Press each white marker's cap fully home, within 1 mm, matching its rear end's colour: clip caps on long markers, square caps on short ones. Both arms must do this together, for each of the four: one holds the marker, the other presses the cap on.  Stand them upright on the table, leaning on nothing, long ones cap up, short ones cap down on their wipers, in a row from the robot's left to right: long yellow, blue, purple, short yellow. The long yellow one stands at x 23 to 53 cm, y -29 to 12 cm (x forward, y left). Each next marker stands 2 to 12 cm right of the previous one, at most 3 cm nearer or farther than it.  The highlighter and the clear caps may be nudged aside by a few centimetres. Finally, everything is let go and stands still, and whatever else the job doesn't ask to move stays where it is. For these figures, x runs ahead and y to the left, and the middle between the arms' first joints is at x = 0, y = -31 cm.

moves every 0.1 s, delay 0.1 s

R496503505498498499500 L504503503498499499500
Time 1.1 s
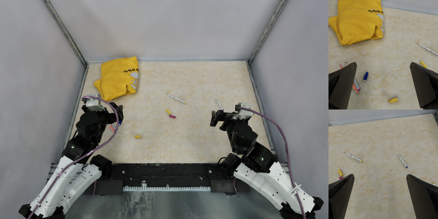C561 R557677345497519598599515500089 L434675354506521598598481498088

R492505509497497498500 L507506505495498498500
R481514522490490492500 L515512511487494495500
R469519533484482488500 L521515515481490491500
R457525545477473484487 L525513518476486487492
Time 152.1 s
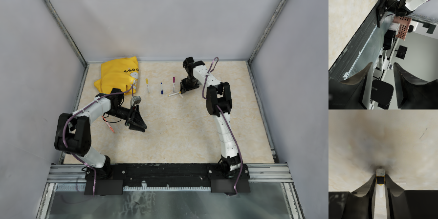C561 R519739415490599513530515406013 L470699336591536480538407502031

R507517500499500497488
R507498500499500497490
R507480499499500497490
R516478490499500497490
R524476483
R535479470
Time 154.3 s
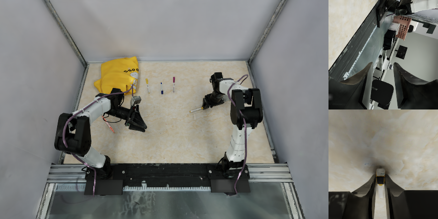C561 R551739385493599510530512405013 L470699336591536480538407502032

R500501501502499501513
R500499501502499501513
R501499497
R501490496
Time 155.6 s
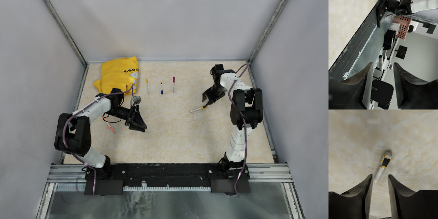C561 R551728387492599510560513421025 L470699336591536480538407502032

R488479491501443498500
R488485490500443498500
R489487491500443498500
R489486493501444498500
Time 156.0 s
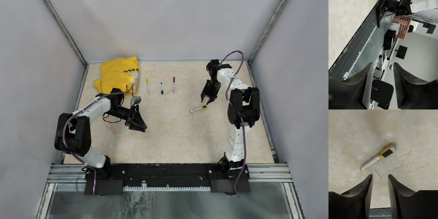C561 R549724385491599507591511460025 L470699336591536480538407502032

R489485494501444499505
R488486495501444499505
R489487495501443499505
R489489495501443499500
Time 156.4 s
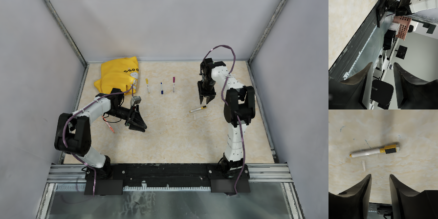C561 R546723383492600502599508509030 L470699336591536480538407502032

R490489496501443499500
R490490497502444498500
R491490499502444498500
R491491499502444498500
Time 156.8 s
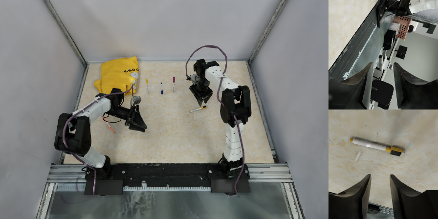C561 R544722381494600498582506557031 L470699336591536480538407502032

R491492499501444498500
R491494499501444498500
R491496498501444498500
R491498496501444498500
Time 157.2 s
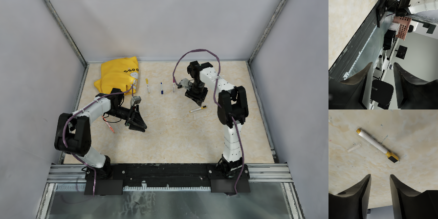C561 R542722381498600497544503590031 L470699336591536480538407502032

R492500494501445498500
R490498497502446499500
R489500501504454500500
R487501503506462502500
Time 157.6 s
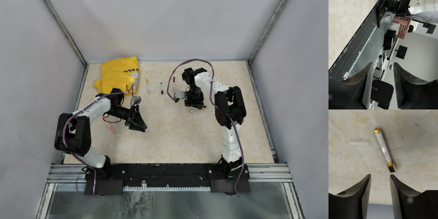C561 R542728379505600493496508600031 L470699336591536480538407502032

R489502504506475503500
R490502505506484504500
R491495507506491504500
R492490505505494504500
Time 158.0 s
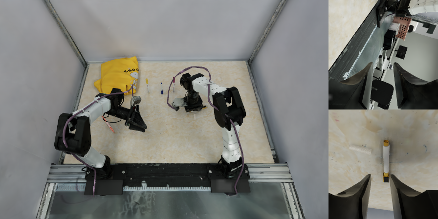C561 R540733378506600495474507596031 L470699336591536480538407502032

R493487503504496503500
R493487501503496503500
R494487500503497503500
R494487500502497503500
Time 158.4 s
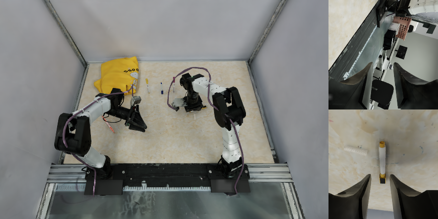C561 R540733380506600497472505596031 L470699336591536480538407502032

R494487499502497503500
R496489499502498503500
R497494498
R499499497
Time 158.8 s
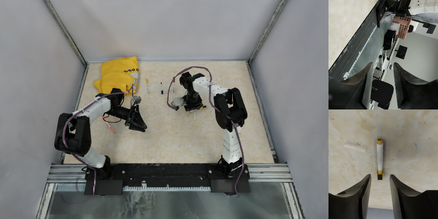C561 R539730380504600500469501595031 L470699336591536480538407502032

R499503497
R500504497
R500504498
R501504498
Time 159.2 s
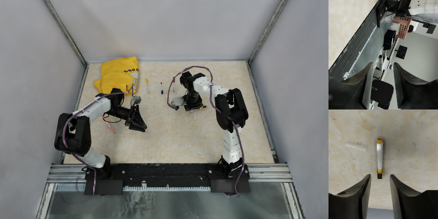C561 R538729380503600500469501595031 L470699336591536480538407502032

R501503499
R501503499
R501503499
R501502500
R501503499
R501502500
R501502500
R501502500
R501502500
R501502500
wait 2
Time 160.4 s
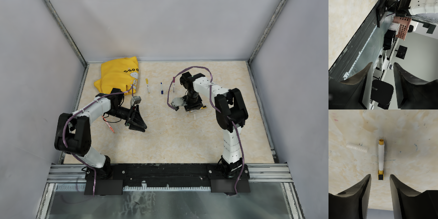C561 R538730380503600499469502595031 L470699336591536480538407502032

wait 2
R500499499501505501500
R499498498502509503500
R498497496506521508500
R497496495510531513500
R495491497515540518500
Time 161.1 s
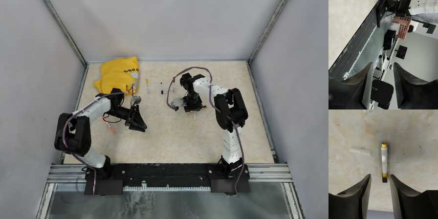C561 R539732377502600498477503597031 L470699336591536480538407502032

R492481504520546521500
R491477510523549523500
R490479511523550523500
R489483511522550523500
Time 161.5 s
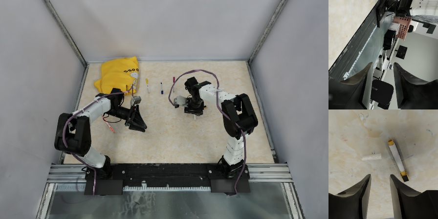C561 R539732371492599510516492598031 L470699336591536480538407502032

R489484511522551523500
R490482513522551524500
R490480514524552523500
R491479515525552523495
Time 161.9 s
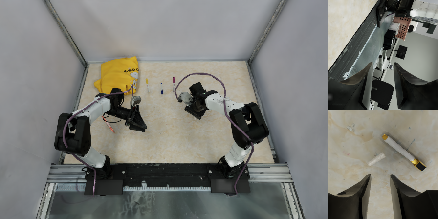C561 R538732367485595528559486579031 L470699336591536480538407502032

R490479516525552523495
R490479515525551523500
R491479516525551522500
R493480516524546520500
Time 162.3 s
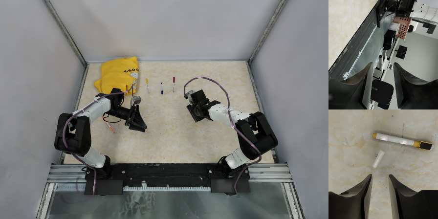C561 R537732365490588547589488543027 L470699336591536480538407502032

R494481516522542519500
R496485516519531515500
R497488516516522511500
R497487516514514508500
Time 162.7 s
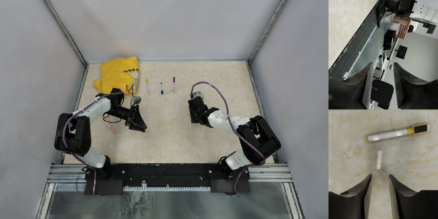C561 R536733365499582558599494510027 L470699336591536480538407502032

R496486516513509506500
R496485515512507505500
R496485514511505504500
R497485513510504504500
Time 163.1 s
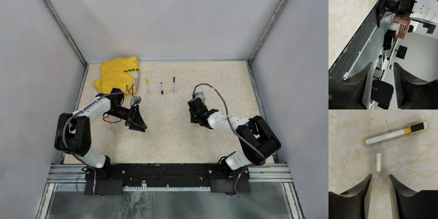C561 R536733365501580560600497503027 L470699336591536480538407502032

R497486513510504503500
R497486512509503503500
R497488510507502503500
R498492506504501502500
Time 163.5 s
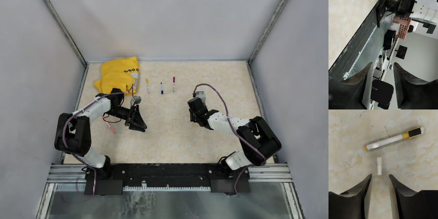C561 R535731368501576565600499500027 L470699336591536480538407502032

R499497502
hold
R500502499
R500502499
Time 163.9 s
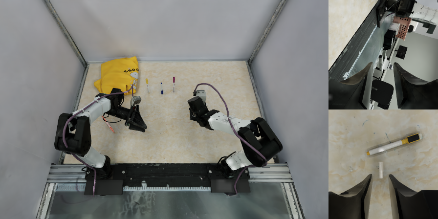C561 R535729369501574568600500499027 L470699336591536480538407502032

R500502499
R500502499
R500502499
R500502499
R500502499
R500502499
hold
hold
R500502499
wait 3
R500506500499499500500
R499510502500497500500
R499517503
R499521504
R499520504
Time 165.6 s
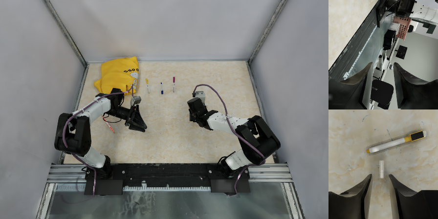C561 R535733368500575566600499501027 L470699336591536480538407502032

R499516506503500501500
R499509507504500502500
R499506508504500502500
R501508504
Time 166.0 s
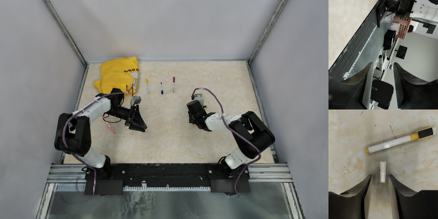C561 R534738369499575566600500502027 L470699336591536480538407502032

R503509502
R504510499
R505510497
R506510495
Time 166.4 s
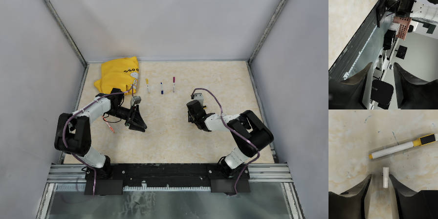C561 R533738371498573569600501502027 L470699336591536480538407502032

R506510495
R507510494497500498500
R507510494497500498500
R506510494497500498500
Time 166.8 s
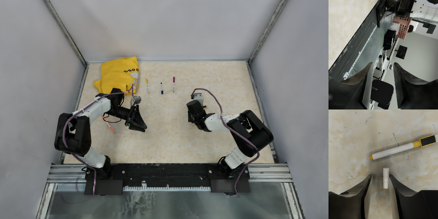C561 R533738371497572569600501502027 L470699336591536480538407502032

R507510494497501498500
R507507494497501498473
R507504493497501498473
R505504493497500499485
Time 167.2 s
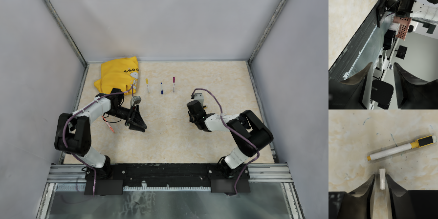C561 R534738371499572570600500501012 L470699336591536480538407502032

R503504493496499500493
R503504492496499500493
R503504493496500499493
R503503493496500499493
R503502493496500499493
R503494494496500499493
R502484495497500499493
R496468510498494499493
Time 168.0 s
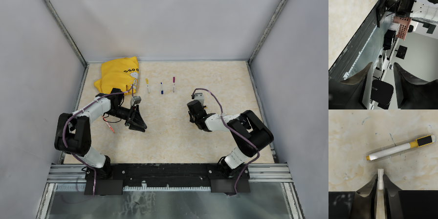C561 R534738371499573569600500502008 L470699336591536480538407502032

R489453526499489500493
R476450554502482502493
R468453571505475503493
R464475575505471502493
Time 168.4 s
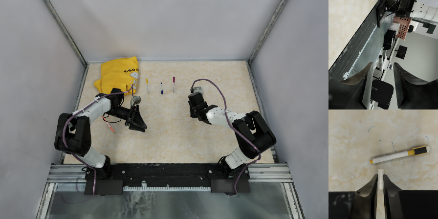C561 R532729377493576564599500510008 L470699336591536480538407502032

R464495571503469500493
R468506559504474500493
R471507552506479501493
R478501537508486503493
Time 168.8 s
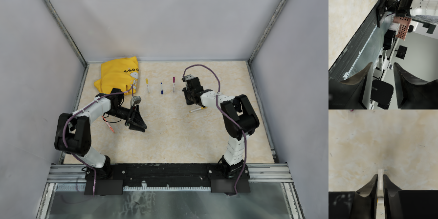C561 R525734394479580556594501533008 L470699336591536480538407502032

R482494531511491504493
R486484527512495504493
R489484524511497503493
R491484521509499503493
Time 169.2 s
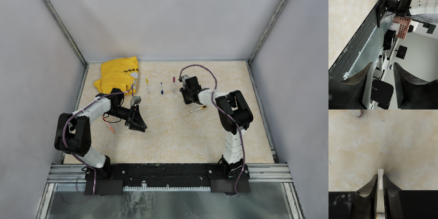C561 R522738397474580554591502541008 L470699336591536480538407502032

R492484520509499503493
R492484520509499503493
R492484520509499503493
R492484519508499502493
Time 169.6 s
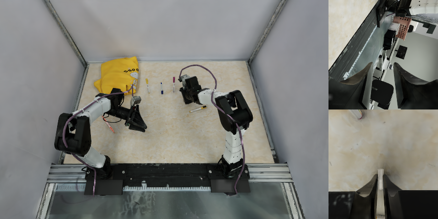C561 R522738398473579555591502542008 L470699336591536480538407502032

R494485516507500502493
R495487512505500502493
R498492505503500501493
R500497501
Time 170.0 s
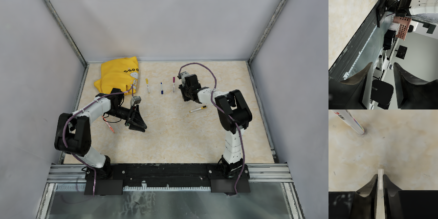C561 R520735403471575560591501542008 L470699336591536480538407502032

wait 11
R502503499
R504507499
R504511499
R504515499
R503517498
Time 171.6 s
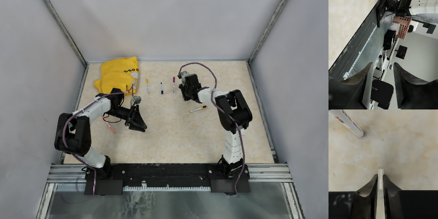C561 R520734404471574561591501542008 L470699336591536480538407502032

R502521495
R503522493
R503523492496500499493
R503522492496500499514
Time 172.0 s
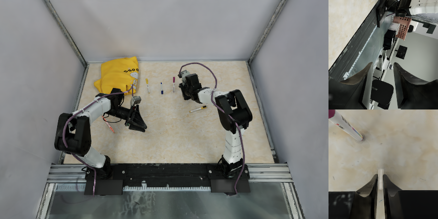C561 R520734405470572563591501542008 L470699336591536480538407502032

R503521492496500499509
R503519492496500499512
R503518491496500499500
R504509490496500499500
